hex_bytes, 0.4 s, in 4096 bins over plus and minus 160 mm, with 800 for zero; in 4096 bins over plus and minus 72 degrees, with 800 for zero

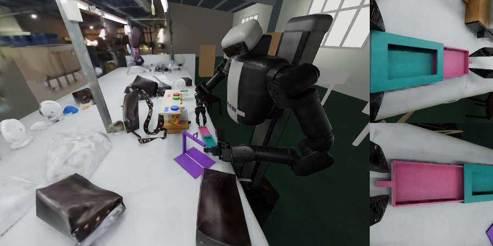R 141 642 1017, 9 82 -57, -99 0 -14, 32. L 182 653 740, -12 57 81, 99 0 15, 79. Camera 662, 0 52 86, 100 1 0

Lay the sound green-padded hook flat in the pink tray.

8707FB7598008008006A98008008008008008003D8
